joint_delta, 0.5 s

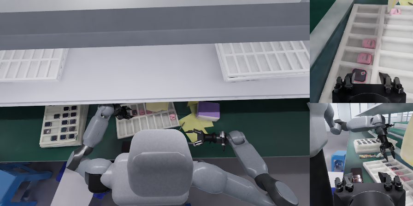R joints 45 -23 -112 108 52 26 -71, 217 -216 247, 9 95 -28, 99 -10 -1, 66. L joints 46 -50 -7 -98 14 37 69, 450 161 98, 22 -49 -85, -94 -35 -4, 61. Camera 6 -33 1343, 39 1 -92, -2 -100 -2

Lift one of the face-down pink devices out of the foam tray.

R514533472502505518503499 L438468558554527489524499
